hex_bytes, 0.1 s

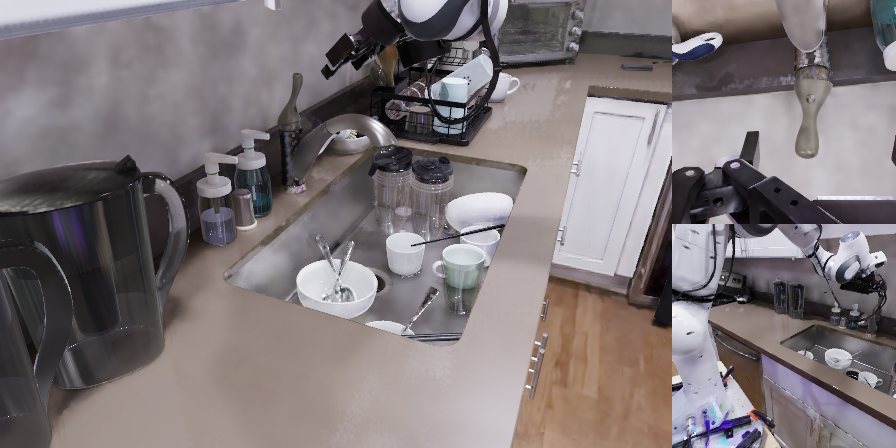R 6 219 998, -56 71 42, -60 0 -80, 88. Camera 489, 0 48 88, 100 0 0

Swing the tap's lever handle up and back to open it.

805803802800800800001
